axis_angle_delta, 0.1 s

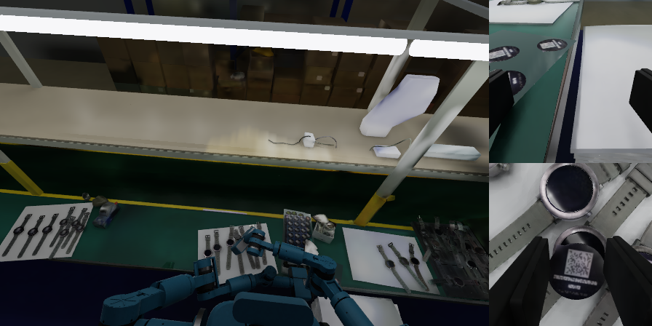R 496 113 55, 23 33 -92, 82 -57 0, 31. L 344 -318 15, 10 -96 -27, -100 -10 0, 72. Camera -73 59 1272, 70 5 -71, 9 -100 3

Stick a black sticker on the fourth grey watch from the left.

right position: 0.4 0.1 -0.3; rotation: -0.19 -0.31 -0.93 0.5; gripper: 2.0
left position: 0.0 0.0 0.0; rotation: 0.33 -0.87 -0.36 0.1
